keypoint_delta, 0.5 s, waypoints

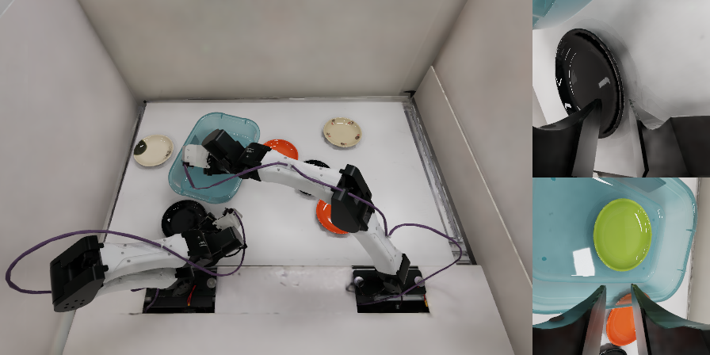R -143 745 505, -52 69 51, 5 -57 82, 28. L -218 875 322, -18 64 74, 67 64 -39, 28. Camera 906, -1 86 51, 100 1 0

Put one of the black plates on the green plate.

R554463446505498513511504505 L498506505501495503515511496
